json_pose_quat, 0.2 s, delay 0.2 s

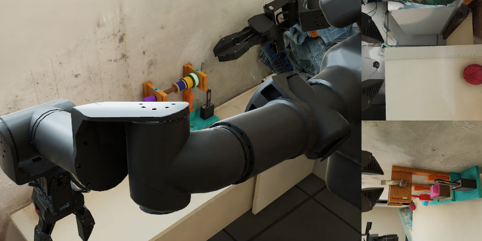R 506 -81 236, 27 90 -34, -96 25 -10, 22. L 289 565 114, 3 0 -100, -3 -100 -1, 63. Camera -318 775 904, 60 -51 -61, -65 -76 0
{"right": {"position": [0.506, -0.081, 0.236], "rotation": [0.478, -0.524, 0.630, 0.317], "gripper": 0.022}, "left": {"position": [0.289, 0.565, 0.114], "rotation": [0.003, -1.000, 0.017, -0.016], "gripper": 0.063}}

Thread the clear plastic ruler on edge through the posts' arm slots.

{"right": {"gripper": 0.023}, "left": {"position": [0.284, 0.578, 0.084], "rotation": [-0.001, -1.000, 0.001, -0.002]}}
